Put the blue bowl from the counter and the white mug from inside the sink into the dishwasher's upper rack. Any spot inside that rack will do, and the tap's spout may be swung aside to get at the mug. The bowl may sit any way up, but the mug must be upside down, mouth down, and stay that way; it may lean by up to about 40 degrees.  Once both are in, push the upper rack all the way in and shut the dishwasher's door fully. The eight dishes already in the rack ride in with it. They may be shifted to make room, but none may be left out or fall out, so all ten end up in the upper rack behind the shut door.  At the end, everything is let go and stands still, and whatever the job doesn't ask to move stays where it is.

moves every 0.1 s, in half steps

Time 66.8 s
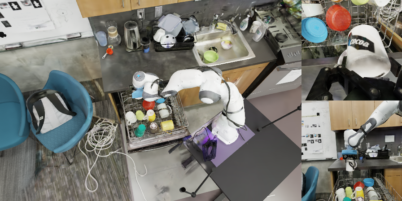C563 R474841450492596528401497485085e585735397

R428594513517492492490
R430596514514492494490
R433598518514492496490
R436598521513492497490
R448576523511494499490
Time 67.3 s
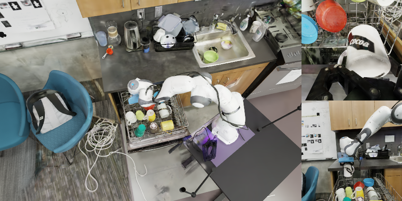C563 R467856450495594533402501480085e575747397

R458570525509496498490
R466560526506498500490
R470556527506498500490
R472554525
R476542520
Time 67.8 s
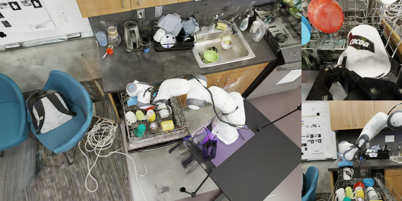C563 R464865452495594535402503479085e571754397

R478540521
R480536519
R482534520
R482536520
R482538520
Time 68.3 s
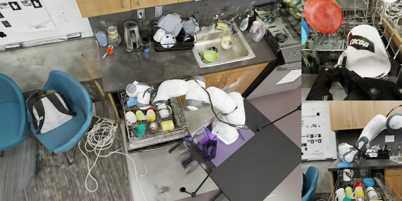C563 R463868453495593535402503479085e569757398

R484538520
R484534518
R485528517
R484524514
R484520514
